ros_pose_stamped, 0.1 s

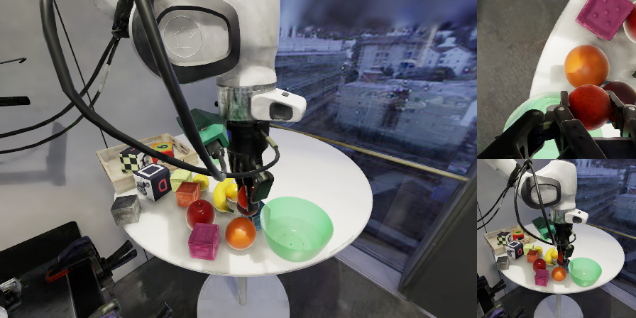R 475 -212 143, 0 -3 -100, 35 94 -2, 41. Camera 255 -418 399, 60 63 -48, 72 -69 -1
pose: {position: {x: 0.4747, y: -0.2115, z: 0.1428}, orientation: {x: 0.176, y: 0.984, z: -0.013, w: 0.003}}
gripper: {position: 0.0405}

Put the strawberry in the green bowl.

pose: {position: {x: 0.5200, y: -0.2440, z: 0.1328}, orientation: {x: 0.196, y: 0.981, z: 0.001, w: -0.002}}
gripper: {position: 0.0008}
